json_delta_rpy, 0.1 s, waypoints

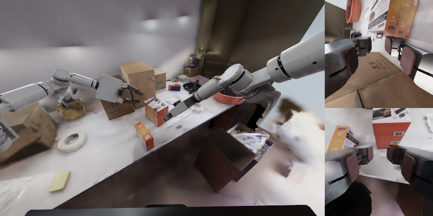R 578 -26 149, 43 42 -80, 64 -76 -6, 45. L 766 182 186, 36 -74 -56, -49 36 -79, 45. Base. Camera 56 2 639, 79 1 -62, -1 -100 -2

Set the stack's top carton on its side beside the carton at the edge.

{"right": {"position": {"x": 5.2, "y": -2.6, "z": 1.4}, "rotation": {"roll": -1.6, "pitch": -1.6, "yaw": 0.4}, "grip": 0.44}, "left": {"position": {"x": 3.6, "y": -1.1, "z": 2.8}, "rotation": {"roll": -0.3, "pitch": -0.2, "yaw": 0.3}}, "base": {"forward": 0.4, "left": -0.3, "turn_left": 0.0}}
